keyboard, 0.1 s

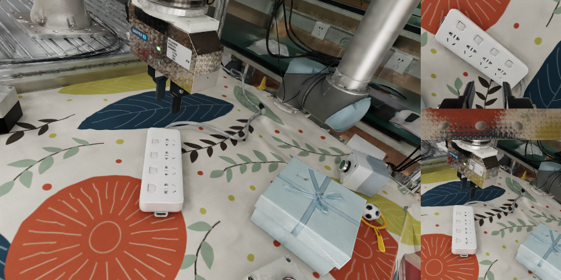R -29 214 360, 4 100 2, -72 1 70, 34. Camera 368, 13 61 78, 98 -21 0

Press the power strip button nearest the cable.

> a4 f20 w8 x34
